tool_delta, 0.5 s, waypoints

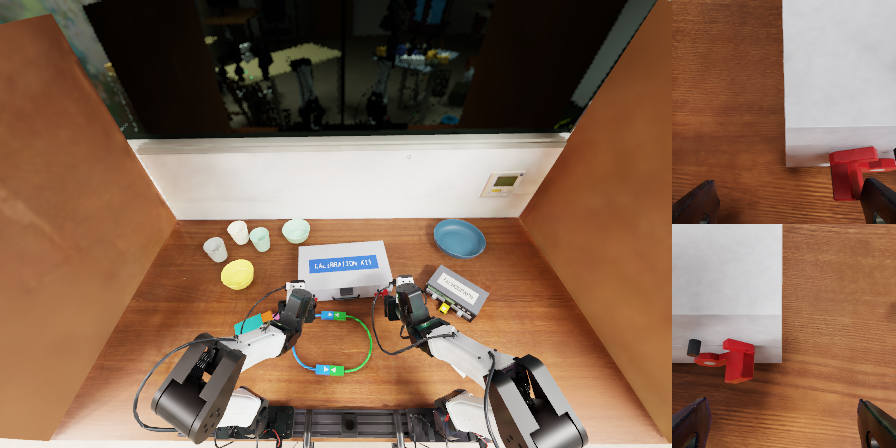R 186 798 399, -4 67 74, 100 -1 7, 66. L -142 824 399, -4 68 74, 100 0 6, 66. Camera 878, -2 74 68, 100 2 0

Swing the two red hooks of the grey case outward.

R500500500500500500501 L501498499500501500526
